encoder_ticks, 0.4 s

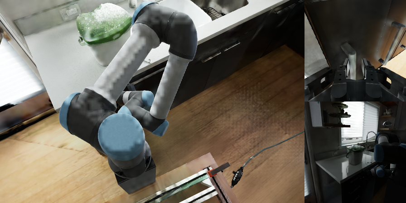R joints -235 -9 136 -201 -31 1, 424 0 -78, 62 61 -49, -57 -7 -82, 26. Camera -204 0 849, 47 -20 -86, -41 -91 -1
-625,1943,3599,-236,1699,2064,26

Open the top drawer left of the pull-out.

-685,1911,3633,-103,1658,1930,26
